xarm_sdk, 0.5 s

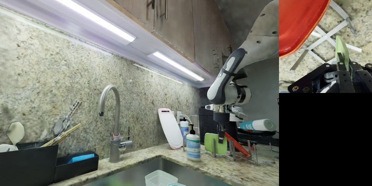R 520 -364 92, 12 -15 -98, -19 97 -17, 5. Camera 409 455 230, 67 -72 18, -74 -67 4
arm.set_servo_cartesian([520.1, -363.6, 92.1, -170.0, 4.9, -168.0])
arm.set_gripper_position(52)

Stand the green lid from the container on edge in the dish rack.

arm.set_servo_cartesian([516.2, -362.8, 85.7, -167.9, 4.7, -168.8])
arm.set_gripper_position(0)
